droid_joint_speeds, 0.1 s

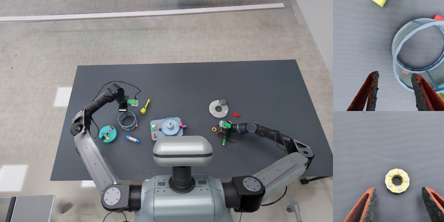R joints 6 114 -76 21 -29 -64, 386 -290 27, 20 67 -71, 96 -28 0, 45. L joints -33 141 -99 6 82 49, 523 314 118, 0 -1 -100, -100 5 0, 35. Camera 23 44 1189, 40 1 -92, -3 -100 -2

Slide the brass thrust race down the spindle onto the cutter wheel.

[-0.02, 0.07, 0.00, -0.08, 0.02, 0.05, 0.52, 0.00, 0.00, 0.00, 0.00, 0.00, 0.00, 0.62]
